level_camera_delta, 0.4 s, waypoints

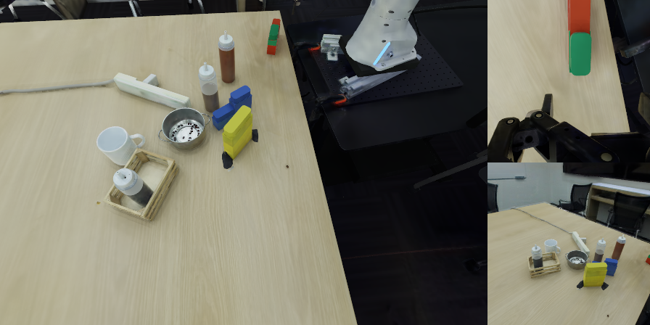R 111 462 761, 1 100 0, 98 -1 -19, 87. Camera 621, 1 89 45, 100 -1 0

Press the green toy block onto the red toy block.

R497500501500500500499
